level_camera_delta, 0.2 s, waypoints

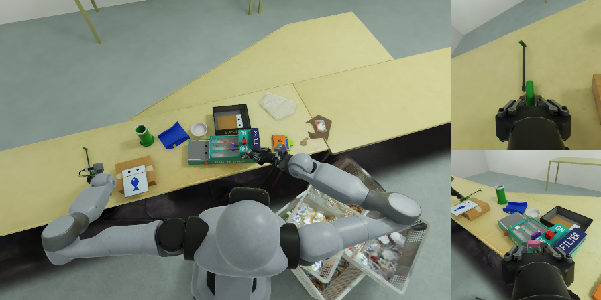R 118 1050 537, -62 58 52, 65 1 76, 30. L -721 1225 480, -57 71 41, 81 44 37, 21. Camera 1249, 0 89 46, 100 0 0

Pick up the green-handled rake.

R501500500500500500470 L505490495521491474479
